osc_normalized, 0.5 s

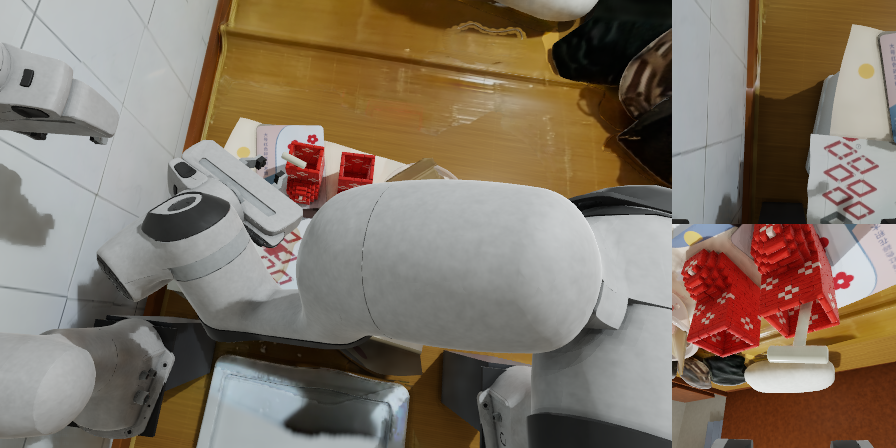R 343 126 228, 74 -44 -50, 52 86 2, 32. L 331 408 313, 2 -1 -100, 3 -100 1, 78. Camera 114 -10 806, 25 3 -97, 11 -99 0

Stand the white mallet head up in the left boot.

[-0.007, 0.002, 0.009, 0.002, 0.007, -0.001, 0.17, 0.000, 0.000, 0.000, 0.000, 0.000, 0.000, -1.00]
